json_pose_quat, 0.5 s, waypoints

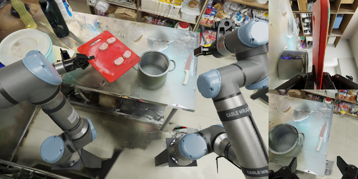R 374 -391 428, 48 -1 -88, 0 -100 1, 88. L 518 189 229, 36 -93 0, 0 0 100, 9. Camera -116 -42 1022, 46 -2 -89, -2 -100 1
{"right": {"position": [0.374, -0.391, 0.428], "rotation": [0.003, 0.968, -0.002, 0.250], "gripper": 0.088}, "left": {"position": [0.518, 0.189, 0.229], "rotation": [0.696, 0.694, 0.129, 0.130], "gripper": 0.009}}

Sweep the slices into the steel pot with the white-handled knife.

{"left": {"position": [0.623, 0.081, 0.220], "rotation": [0.711, 0.702, 0.021, 0.021], "gripper": 0.000}}
